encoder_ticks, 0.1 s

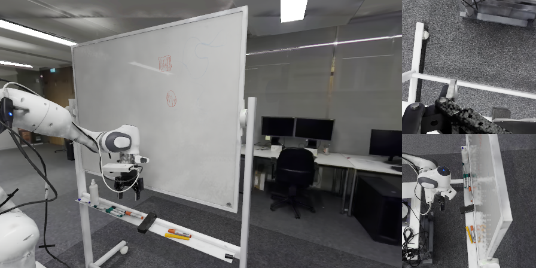R joints -4 -21 -6 -139 -10 108 -15, 371 -100 270, -19 -11 -97, -16 98 -8, 88. Camera -181 -741 711, 89 44 -16, 44 -90 1
2008,1804,1975,465,1934,3278,1883,88

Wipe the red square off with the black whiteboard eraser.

2011,1810,1975,454,1939,3312,1888,88
